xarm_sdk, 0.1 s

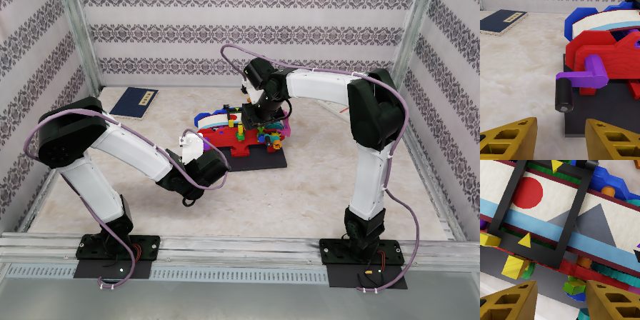R 337 -40 144, 45 25 -86, 46 -89 -1, 34. L 233 133 93, 92 12 -36, 12 -99 -2, 33. Camera -534 -14 820, 73 2 -69, 2 -100 0
right.set_servo_cartesian([336.6, -39.8, 143.6, -179.4, -30.9, 27.4])
right.set_gripper_position(315)
left.set_servo_cartesian([233.2, 133.4, 92.5, -177.2, -68.6, 4.2])
left.set_gripper_position(301)

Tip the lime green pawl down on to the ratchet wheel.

right.set_servo_cartesian([335.8, -40.1, 136.2, -180.0, -29.4, 28.1])
right.set_gripper_position(309)
left.set_servo_cartesian([233.2, 133.4, 92.6, -177.5, -68.6, 4.4])
left.set_gripper_position(307)
